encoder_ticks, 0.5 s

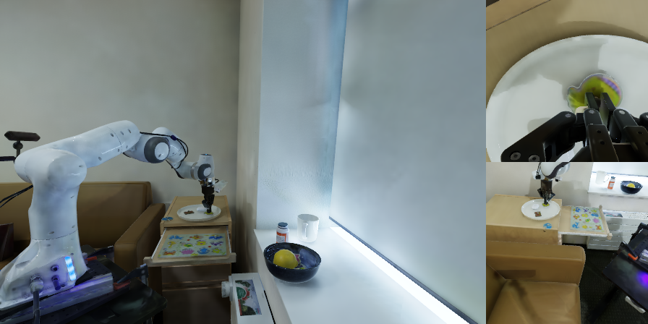R joints 7 68 7 -57 -7 131 -99, 785 161 29, 9 5 -99, -93 -34 -10, 11. Camera -204 -851 506, 79 60 -13, 61 -79 0
2126,2824,2128,1401,1964,3534,926,11

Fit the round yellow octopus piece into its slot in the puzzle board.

2137,2636,2066,1151,2048,3573,1332,0
